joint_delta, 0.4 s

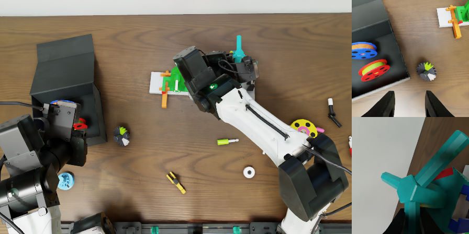R joints 36 110 84 -27 56 102, 455 -95 213, 76 -47 -44, -62 -31 -72, 13. L joints 19 50 58 -61 19 24, 234 277 260, 65 -10 -75, -16 -99 -1, 27. Camera 42 40 915, 33 2 -94, 0 -100 -2

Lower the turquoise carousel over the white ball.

R505526490512502507487 L499499505494499498501
